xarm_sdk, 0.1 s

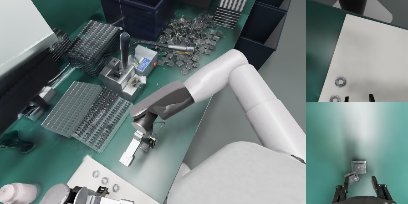R 331 -16 69, 1 1 -100, 94 35 1, 47. L 228 240 85, -9 -9 -99, -70 71 0, 44. Camera 123 88 879, 39 -27 -88, -57 -82 0
right.set_servo_cartesian([331.1, -16.4, 69.0, 179.3, -0.3, 110.3])
right.set_gripper_position(571)
left.set_servo_cartesian([227.9, 240.2, 85.4, -179.9, -7.5, -135.6])
left.set_gripper_position(528)

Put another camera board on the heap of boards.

right.set_servo_cartesian([330.0, -13.0, 68.1, 179.3, 0.2, 111.3])
right.set_gripper_position(584)
left.set_servo_cartesian([224.6, 245.0, 87.4, -179.9, -7.4, -135.8])
left.set_gripper_position(526)
